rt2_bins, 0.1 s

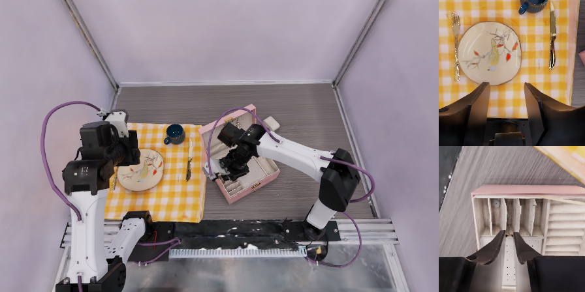R 168 -16 129, -24 39 -89, 87 49 -2, 9. L 195 309 284, 74 0 -68, 0 -100 0, 40. Camera -168 20 947, 50 1 -87, 0 -100 -1

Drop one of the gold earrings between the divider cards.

0 128 127 128 128 128 128 255 128 128 128 128 128 128 137
